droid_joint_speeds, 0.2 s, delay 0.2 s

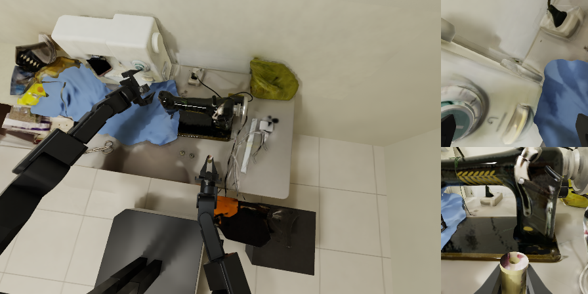R joints -7 44 29 -100 -48 -22 -3, 485 -310 102, 99 10 -8, 10 -99 -6, 19. L joints 68 3 -53 20 -4 -13 -9, 771 12 145, 85 -32 -42, -52 -45 -72, 100. Camera 328 -378 891, 27 4 -96, 15 -99 0

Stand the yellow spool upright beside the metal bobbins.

[-0.02, -0.17, 0.09, 0.22, 0.15, 0.07, -0.29, 0.87, 0.00, 0.00, 0.00, 0.00, 0.00, 0.00, 0.00, 0.00]
